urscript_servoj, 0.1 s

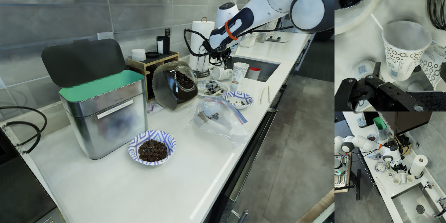R joints 15 48 -32 -77 2 140 96, 802 -185 109, 27 -39 -88, 93 -13 34, 87. Camera 78 559 412, 74 -38 -55, -45 -89 0
servoj([0.2542, 0.8302, -0.5658, -1.3523, 0.0294, 2.4481, 1.6721])
rq_move(4)

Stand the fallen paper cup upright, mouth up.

servoj([0.2523, 0.9025, -0.5769, -1.3467, 0.0204, 2.5356, 1.6989])
rq_move(2)
